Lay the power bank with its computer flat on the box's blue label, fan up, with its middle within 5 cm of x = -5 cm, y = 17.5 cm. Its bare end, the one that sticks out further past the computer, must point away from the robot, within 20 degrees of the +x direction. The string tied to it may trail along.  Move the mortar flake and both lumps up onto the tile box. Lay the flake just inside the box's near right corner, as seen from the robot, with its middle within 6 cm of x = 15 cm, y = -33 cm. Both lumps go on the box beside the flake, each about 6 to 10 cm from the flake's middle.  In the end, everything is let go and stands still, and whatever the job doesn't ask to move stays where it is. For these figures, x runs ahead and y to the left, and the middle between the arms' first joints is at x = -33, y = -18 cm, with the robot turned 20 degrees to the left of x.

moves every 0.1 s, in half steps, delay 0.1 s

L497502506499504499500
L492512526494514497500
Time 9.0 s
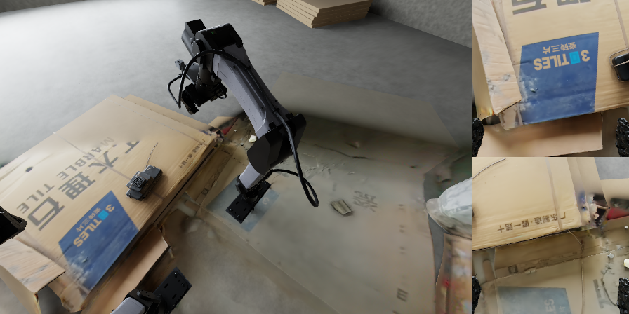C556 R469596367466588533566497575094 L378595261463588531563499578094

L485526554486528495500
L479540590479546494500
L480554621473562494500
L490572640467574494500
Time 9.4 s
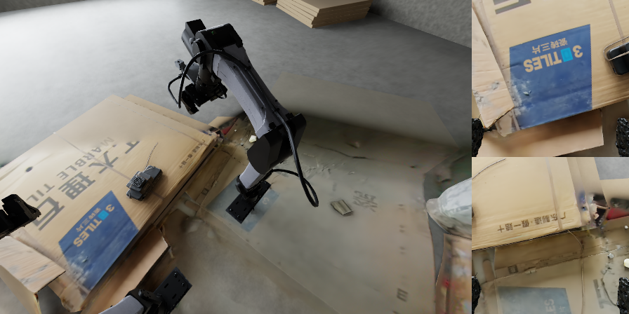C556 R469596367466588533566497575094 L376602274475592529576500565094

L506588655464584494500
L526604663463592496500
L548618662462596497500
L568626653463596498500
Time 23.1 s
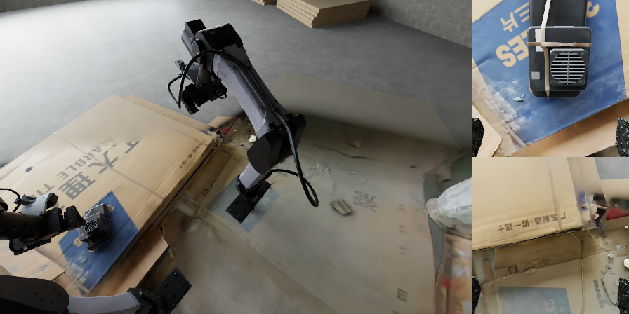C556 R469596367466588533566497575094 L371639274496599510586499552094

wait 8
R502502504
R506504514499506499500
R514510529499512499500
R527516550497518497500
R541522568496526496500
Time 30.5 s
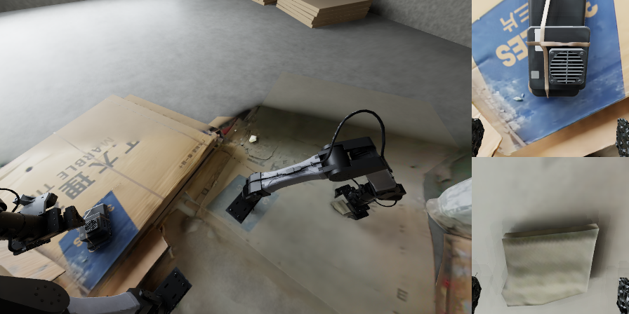C556 R623694312498600499535499406094 L371639274495599510586499552094

R503518503
R500514503
R500512503
R499512504
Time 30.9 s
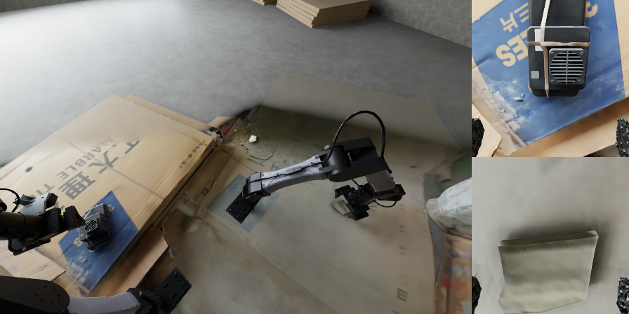C556 R623695312499600498535499406094 L371639274495599510586499552094

R497512503
R496512502
R494510503
R499506504
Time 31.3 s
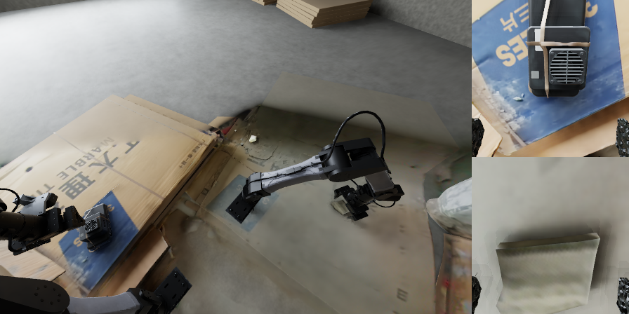C556 R623696312499600498535499406094 L371639274495599510586499552094

R500502503
hold
hold
hold
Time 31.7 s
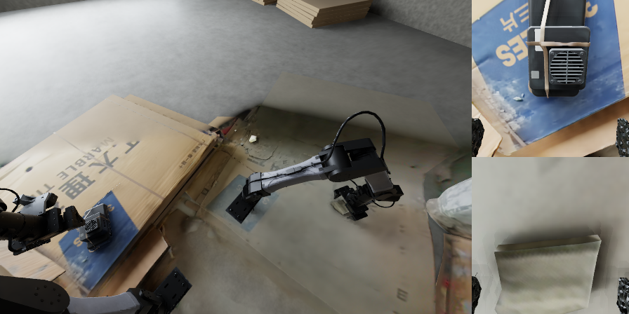C556 R623696312500600498535499406094 L371639274495599510586499552094

R499500501500500500460
R499500501500500500460
R499500501500500500460
R499500499497500500460
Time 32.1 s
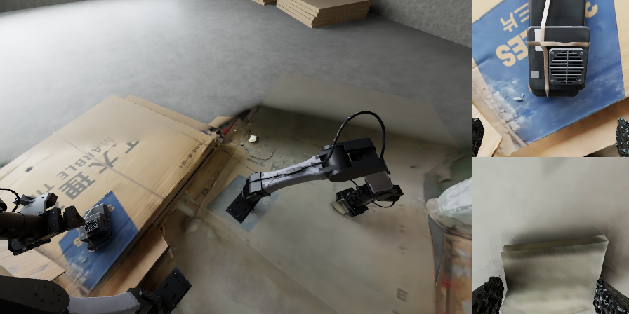C556 R623696312500600500535500406063 L371639274495599510586499552094

R499498499497500500460
R499498499497500500460
R500498497
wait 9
R500476497
R499452499
R482436522500490500490
R465420547500482500490
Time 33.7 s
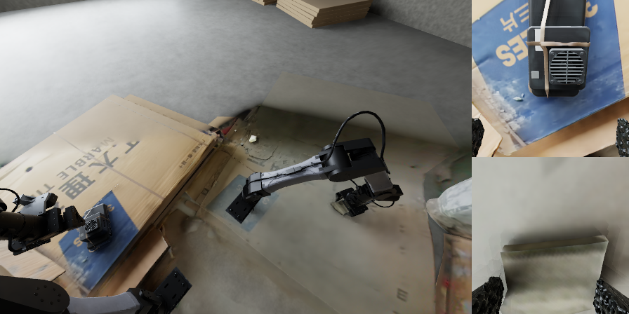C556 R622696312499600498535498406063 L371639274495599510586499552094

R454420570503476497490
R456426588505468494490
R470442576508472494490
R470452570508474494490
